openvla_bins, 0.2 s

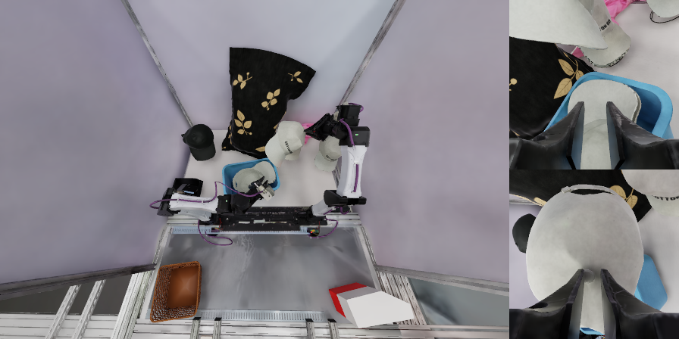R 265 -190 703, -31 -39 87, 68 55 49, 17. L 51 52 711, 67 -64 37, 65 75 14, 21. Camera 955, -3 -49 -87

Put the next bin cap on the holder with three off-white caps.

128 120 130 136 149 112 0 135 135 136 119 108 127 60
